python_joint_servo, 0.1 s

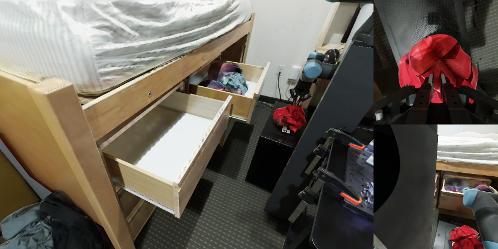R joints -264 0 117 -207 -90 14, 173 -330 -581, 0 0 -100, -99 13 0, 10. Camera 105 899 -18, 49 -63 -60, -78 -62 2
arm.servo_j([-4.603, 0.007, 2.036, -3.606, -1.570, 0.240])
arm.gripper.move(0.010)

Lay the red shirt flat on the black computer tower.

arm.servo_j([-4.596, -0.008, 1.931, -3.493, -1.570, 0.248])
arm.gripper.move(0.000)
